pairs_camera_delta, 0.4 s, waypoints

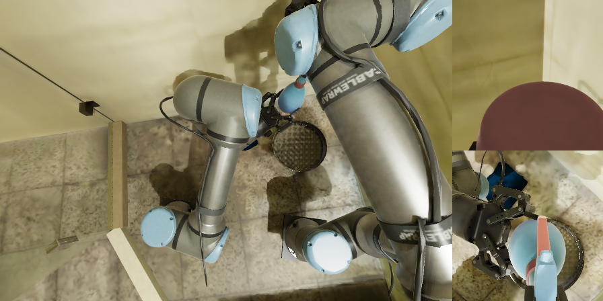R 218 -218 564, 3 25 97, 64 -75 17, 15. L 228 -179 718, 74 -59 -33, -54 -81 23, 81. Camera 1059, -6 -25 -97

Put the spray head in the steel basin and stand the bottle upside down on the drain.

R: position x=-2 y=-14 z=-53 rotation rx=-0.1 ry=+0.1 rz=+0.0 grip=-15 | L: position x=+2 y=+14 z=+54 rotation rx=-0.1 ry=+0.0 rz=+0.0 grip=-39
